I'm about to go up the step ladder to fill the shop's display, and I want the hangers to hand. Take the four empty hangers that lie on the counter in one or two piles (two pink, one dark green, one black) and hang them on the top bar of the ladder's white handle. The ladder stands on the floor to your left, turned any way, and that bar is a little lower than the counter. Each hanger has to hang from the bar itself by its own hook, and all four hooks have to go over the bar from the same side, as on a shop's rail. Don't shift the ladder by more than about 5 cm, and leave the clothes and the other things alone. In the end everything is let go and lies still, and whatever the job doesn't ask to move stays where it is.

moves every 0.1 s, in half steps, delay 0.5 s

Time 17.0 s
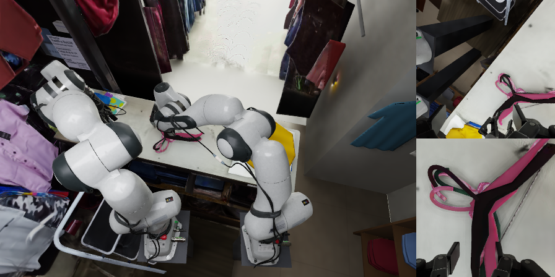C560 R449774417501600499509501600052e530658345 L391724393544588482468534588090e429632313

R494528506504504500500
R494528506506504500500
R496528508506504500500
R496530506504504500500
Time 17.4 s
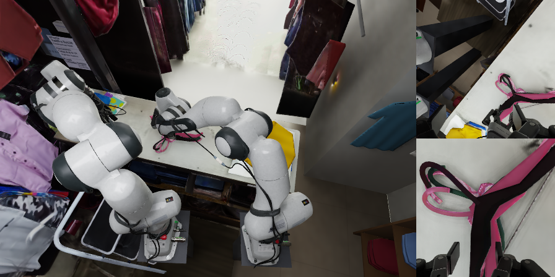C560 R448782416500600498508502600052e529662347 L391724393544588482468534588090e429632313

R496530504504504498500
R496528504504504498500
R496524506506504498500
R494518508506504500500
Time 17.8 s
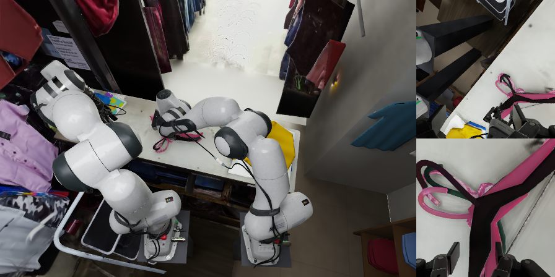C560 R448785416500600498508502600052e529663348 L391724393544588482468534588090e429632313

R494514508506504500500
R496512506504506500500
R498510506504506498500
R498510506504506498500
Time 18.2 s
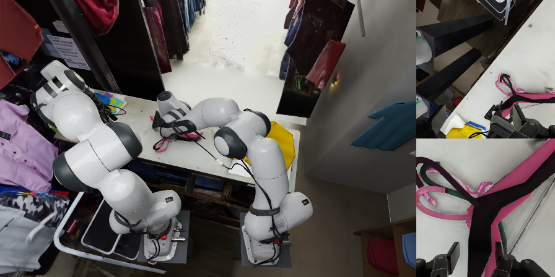C560 R448787416500600497507503600052e528664349 L391724393544588482468534588090e429632313

R496510504
R496508502
R496504502
hold
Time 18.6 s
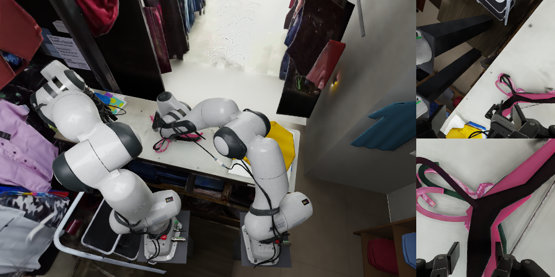C560 R448788416500600498507502600052e528665349 L391724393544588482468534588090e429632313

hold
R502498504
hold
hold
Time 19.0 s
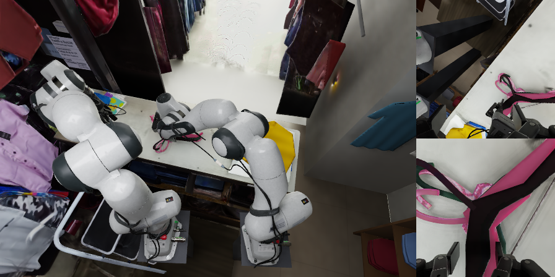C560 R447789417500600499509501600052e527665349 L391724393543588482468534588090e429632313

hold
hold
hold
R500502498
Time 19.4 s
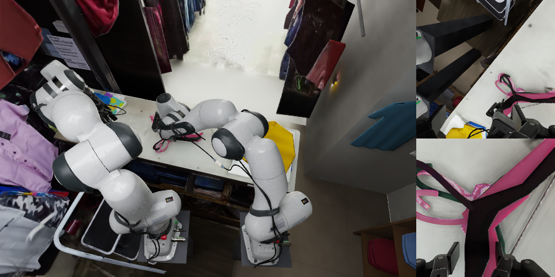C560 R447789417500600500510500600052e527665349 L391724393543588482468534588090e429632313

R500506498
R500504498500498500460
R500504500500498500460
R500504498500500502460
R500508492498500500466
R500508492498500500466
R500506492498500500466
R500506492
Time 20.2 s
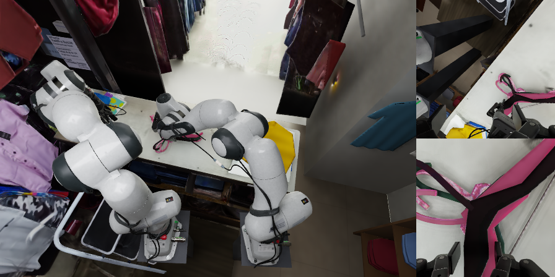C560 R447789418500600500510500600042e527665349 L391724393544588482468534588090e429632313

R500506492
R500506492
R500506492
R500500492
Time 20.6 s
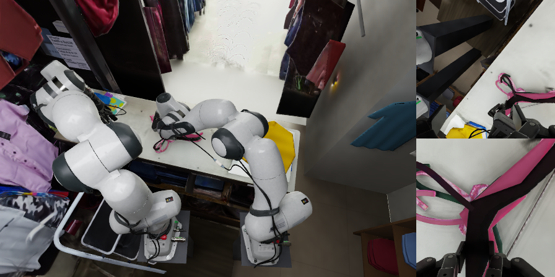C560 R447789418500600501510499600034e527665349 L391724393544588482468534588090e429632313

R500494492
R500476492
R500456492
R502426492
R502398494
R504386500
R506386500
R506412500
R506438498
R506460496
R506468496
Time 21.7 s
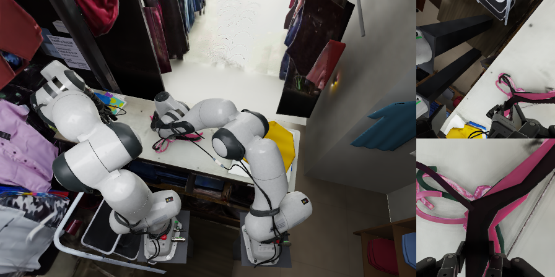C560 R447785417501600500509500600034e527664348 L391724393544588482468534588090e429632313

R506470496
R506470496
R504474498
R504482496
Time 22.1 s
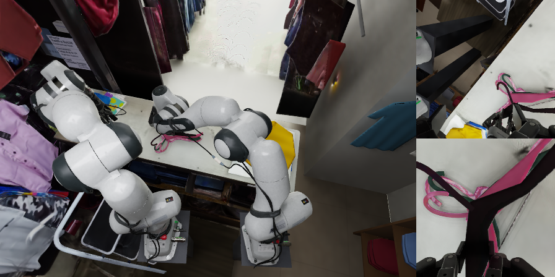C560 R447776418502600501510499599034e528660345 L391724393544588482468534588090e429632313

R502494496
R502502494
R502508496
R500506500
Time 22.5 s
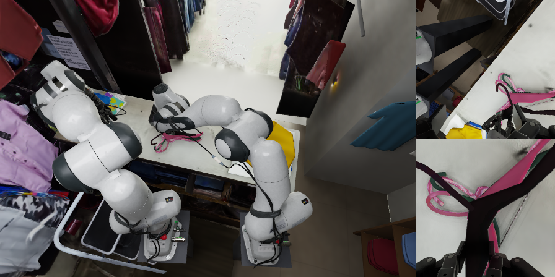C560 R447775417501600500510500599034e529659345 L391724393544588482468534588090e429632313

hold
R498500504
R498500506
R498500504
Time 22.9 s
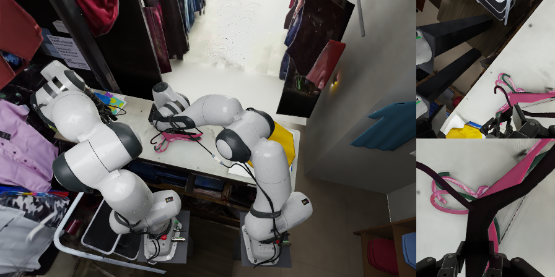C560 R447772417501600500510500600034e530658344 L391724393544588482468534588090e429632313

R498500504
R498500504
hold
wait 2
R498496494500504502490
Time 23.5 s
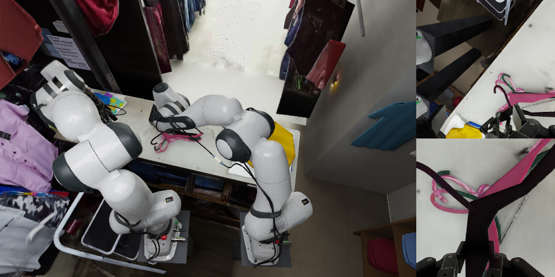C560 R448772417501600499510501600034e530658344 L391724393544588482468534588090e429632313

R499490488500508502490
R500476470500518506490
R501460452500528508490
R504446432499538512490 L506502502498498500495
R509436416499546516490 L514504503494494500495
R514450433501536510490 L512504503494494500495
R520454433499536512490 L530508510486486501500
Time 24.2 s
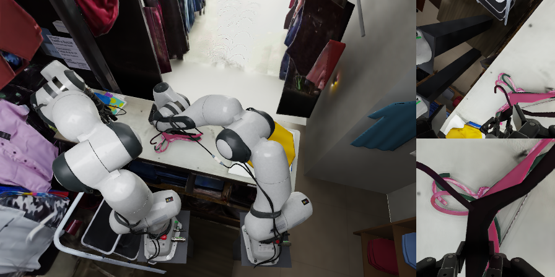C560 R447772417499600499511501599034e530657343 L391724393544588482468534588090e429632313

R516458431497540516490 L547514515480480501500
R512460427495544522490 L569520520470472500500
R514458423495546524490 L583526523464466500500
R516460421495546526490 L589528525460464500500
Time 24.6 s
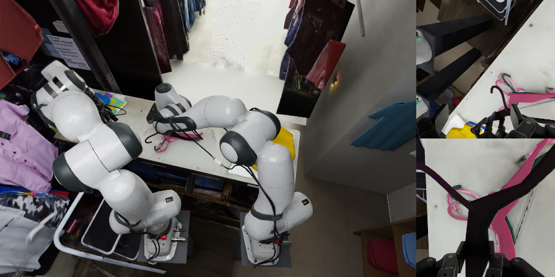C560 R445765409491600499526503596034e533651338 L392724393544588482467534588085e429632313

R518460423494546528490 L593528525458462500500
R518464425492544528490 L593528523458462500500
R520466427492542528490 L593526521458462500500
R518470431490536530490 L591524519458462502500
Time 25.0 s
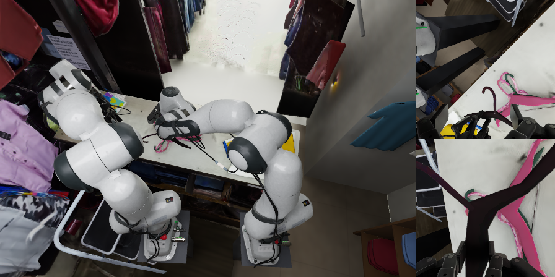C560 R445759400480598499542509590034e538643329 L398726394544587478459541581085e430632314

R516472435490532531490 L591524517456462502500
R515476439490530533490 L591524517456464504500
R513476443490528533490 L591522517454464503500
R509478444488526535490 L591522515456466506500
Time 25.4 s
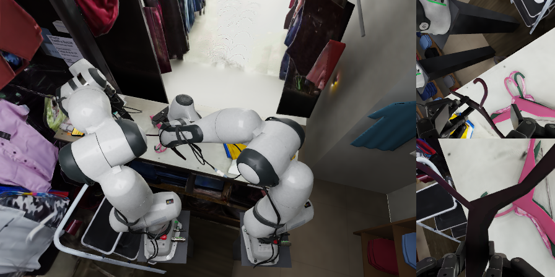C560 R445755389464593500559523577034e543636318 L411730397546584470444553563085e431633318

R505476444486526535490 L589522515456466506500
R499476448486522535490 L584524511460470506500
R493476448486518533490 L580528506464474504500
R488474457490510528490 L568532496472480502500
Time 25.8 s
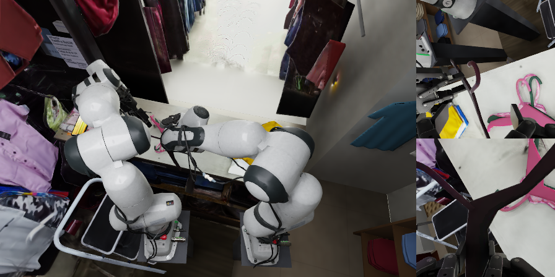C560 R447753379447585502566540563034e545632307 L425735399549579462432562541085e432635323

R486472465493506522490 L563536488478486501500
R481470477495502516490 L553540481486490497500
R481470483497498512490 L547540481492490498500
R479470487500496508490 L535530488496492498500
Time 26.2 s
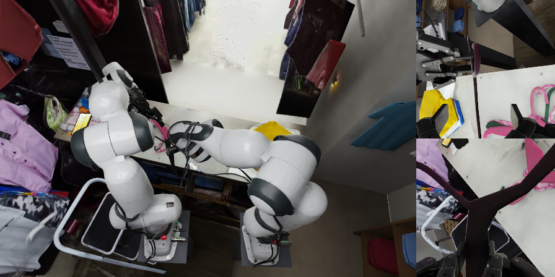C560 R450753373434575505567556550034e547631300 L438739399551573455425563518085e434637328

R479472489500496508490 L531524488496492498500
R480472491500496508490 L529518490498492498500
R480472491500496508490 L529516492498492498500
R482476493500498506490 L526510493498492498500
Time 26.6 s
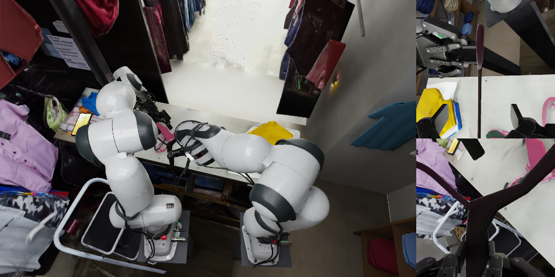C560 R450753369428569506564562544034e548630297 L446745396552570450423563508085e435638330

R488482495 L524506495500494498500
R492490498 L524504495500494498500
R496496500 L524504495500494498500
L524504493500492496500
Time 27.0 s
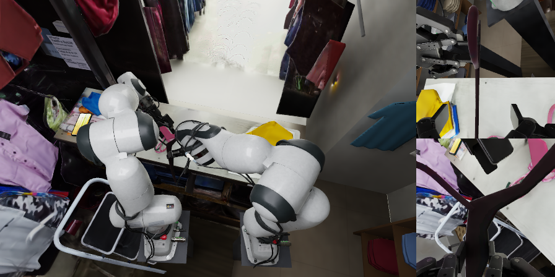C560 R450752368427568506563563544034e548630296 L449750394552569450423563507085e436638331

R500504502 L524504495500492496500
R500504502 L522504495500494496500
R500504500 L520500499500494498500
R500504500 L518496501500494498500
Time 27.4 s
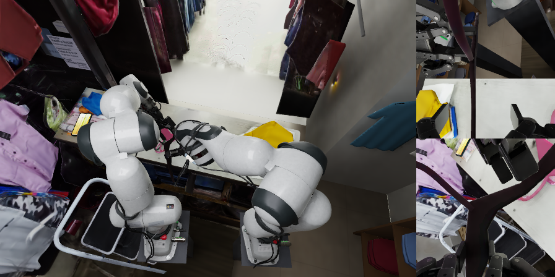C560 R448749367426567505561564546034e549630295 L450752392552569449423563507085e436638331

R500504500 L516494503500494498500
R500504500 L514492503500494496500
R500504500 L514492503500494496500
R500504500 L510494503
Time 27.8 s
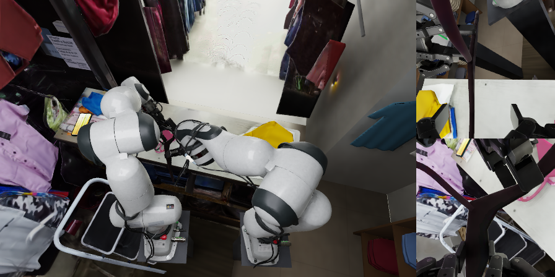C560 R448749368426567505561565546034e549630295 L452754391552569450423563506085e436638330

R500504500 L506496500
R500504500 L502498500
R500504500 L500498500
R500504500
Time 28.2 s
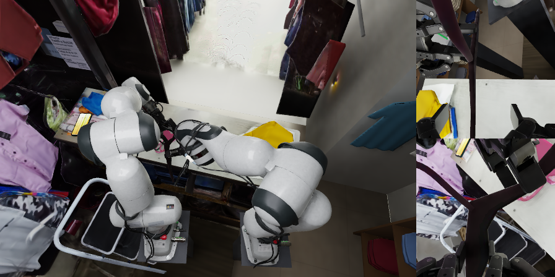C560 R448749368426567505561565545034e549630295 L453754391553569450423564506085e437638330

R500504500
R500504500
R498504500
R498504500
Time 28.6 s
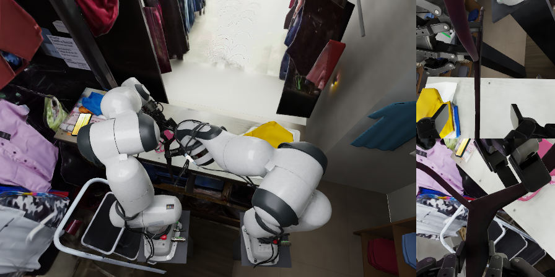C560 R448749368426567505562565545034e549630295 L454753391554568451424565505085e437637330

hold
hold
hold
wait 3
R498498502
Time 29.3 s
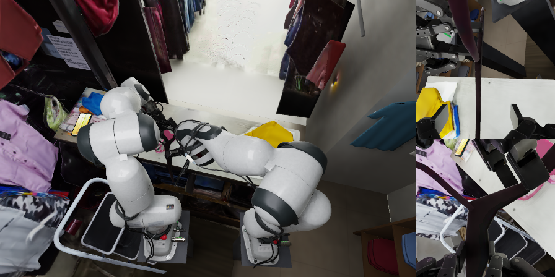C560 R448749367426567505562565544034e549630295 L454753391555568451424564504085e437637329

R500496502
R500496504 L500500500500500500460
R500496504 L500500500500500500460
R500498504 L500500500500500500460
L500500500500500500460
L500500500500500500460
L500500500500500500460
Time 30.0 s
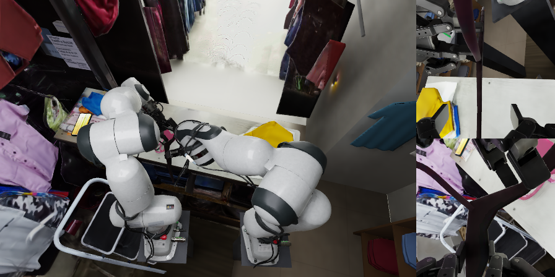C560 R448750367426567505562565544034e549630295 L454753391554568451424564504084e437637329

L500500500500500500474
L500500500500500500490
L500500500500500500494
L500500500500500500494
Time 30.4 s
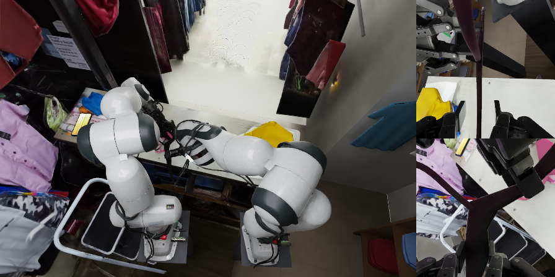C560 R448749367426567505561565545034e549630295 L454753391554568451424564504034e437637329

L500500500500500500494
hold
hold
hold
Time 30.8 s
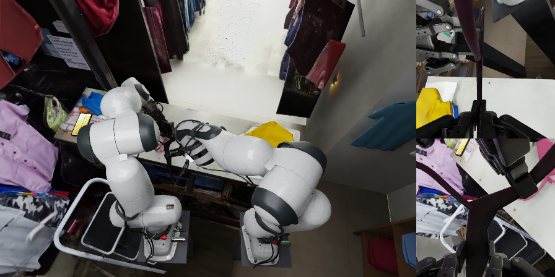C560 R448749367426567505561565545034e549630295 L454753391555568451424564504007e437637329

hold
R502500502500502500515
R502500502500502500515
R502500502500502500515
R500500500500500500509
R498500494
R496502492
R498502492
R498502494
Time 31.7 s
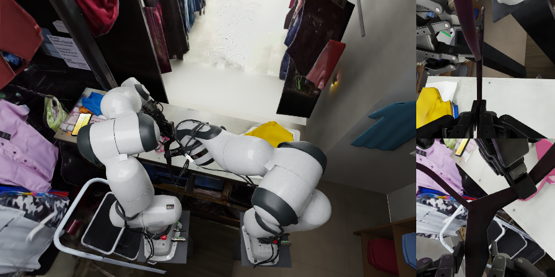C560 R448749368426567505562565545044e549630295 L454753391555568451424564504007e437637329

R500500494
R500500496
R500500496
R506496496
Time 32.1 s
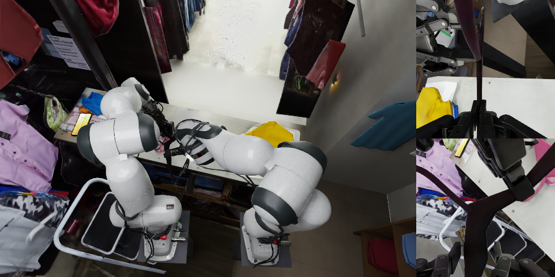C560 R448749368426567506562565545049e549630295 L454753391555568451424564504007e437637329

R512490495
R528476498 L488502499502502500494
R546462499502498498500 L476502499506506500494
R556456507506494494500 L446502499512512499494
R563452516511492491500 L418504499518518499494
R555456513511492491500 L414502501520518501494
R547468517513490489500 L404502501522518501494
R539480520513486487500 L400500500522522501494
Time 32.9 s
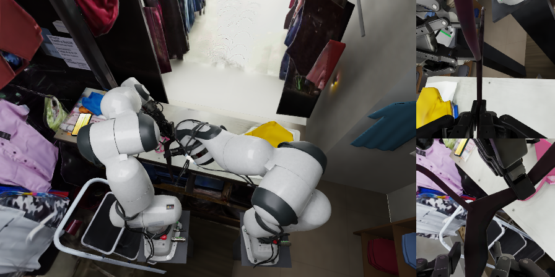C560 R448749368426567505562565545049e549630295 L454753391555568451424564504007e437637329

R537490526515484485500 L394502498524524501494
R527490524511488489500 L414502499518520501494
R520492531511486489500 L412502497518520501494
R516496537511484485500 L406504493520522503494
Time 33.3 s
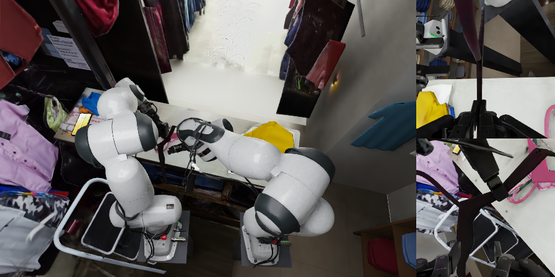C560 R454745372430571504563559550049e551630290 L445754391553571453425565513007e435637329

R515500545513482483500 L394504490522526503494
R508502540509486486500 L412502491518522503494
R506510544509484486500 L411500485518522503494
R507516546509482484500 L409502481520524503494
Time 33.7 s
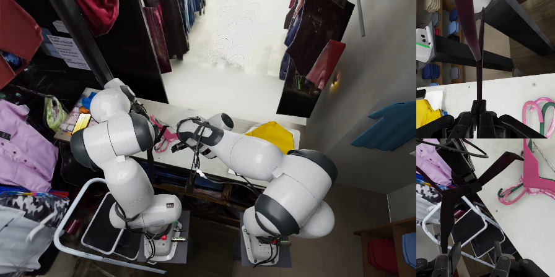C560 R458745375435576504564550558049e551630289 L433754390550575457427563525007e433637327

R507520552511480483500 L399506476522526503494
R504516544507486486500 L417504477516522503494
R503518546507484486500 L418506469516522503494
R505520548509482484500 L416508463518524503494
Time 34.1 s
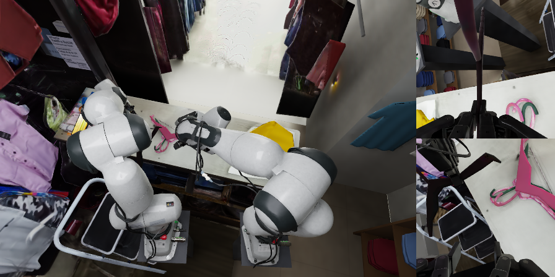C560 R461744379442582504562540567049e551630292 L420755389546579459429560537007e431636326

R507520552509480482500 L408510459520526505494
R504516544507484486500 L424506464516522503494
R503518546507484486500 L424504458516522503494
R507522546507480486500 L420506453516526505494
